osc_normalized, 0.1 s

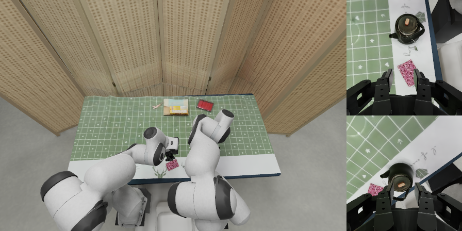R 287 -205 179, -27 21 -94, -65 -76 1, 35. L 250 -1 181, -2 -34 -94, -100 6 0, 35. Camera -87 -7 1261, 49 1 -87, 3 -100 0

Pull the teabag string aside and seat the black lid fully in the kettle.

[-0.010, -0.002, -0.002, -0.003, 0.003, 0.001, 0.18, 0.000, -0.001, -0.003, 0.000, 0.000, 0.000, 0.18]
